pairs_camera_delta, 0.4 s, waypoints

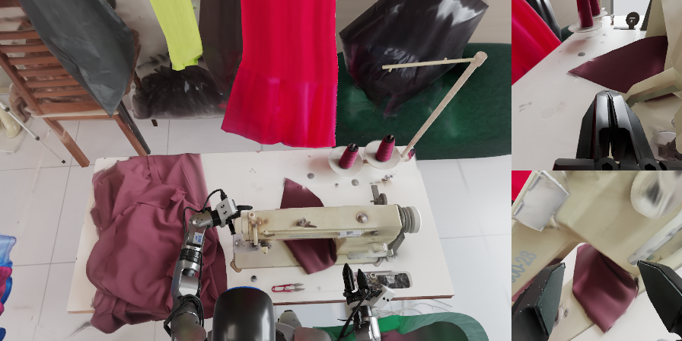R 277 282 962, -3 -80 60, 70 41 58, 65. L -21 120 1078, 90 -22 38, 36 87 -34, 0. Camera 1122, -1 -44 -90

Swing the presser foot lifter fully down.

R: position x=+0 y=+0 z=+0 grip=+1 | L: position x=+1 y=+9 z=+5 rotation rx=-0.3 ry=-0.5 rz=+2.4
